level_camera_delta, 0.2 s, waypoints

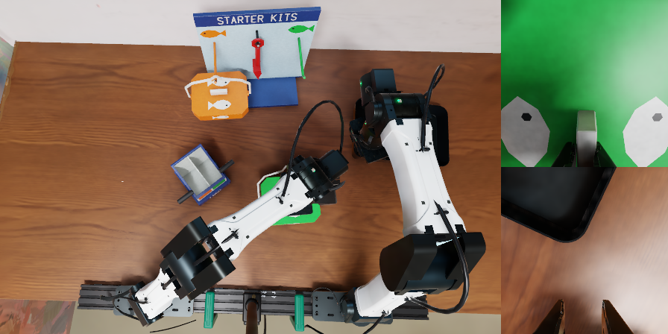R 277 715 232, 19 98 5, 31 -1 -95, 18. L 104 794 118, -1 100 1, 7 1 -100, 9. Camera 874, 0 97 25, 100 0 0

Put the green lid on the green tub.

R500500500500500500499 L500500500500500500491
